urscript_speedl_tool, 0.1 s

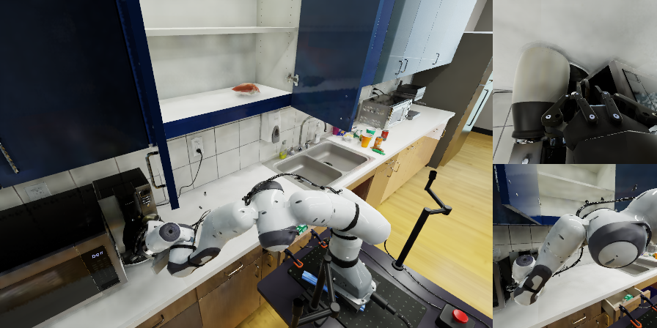R -476 873 683, -62 72 31, -47 -2 -88, 40. Camera 994, 0 52 86, 100 0 0

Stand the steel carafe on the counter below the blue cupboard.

speedl(in_tool([-0.001, 0.000, 0.028, 0.00, 0.00, 0.02]), a=5)
rq_move(138)
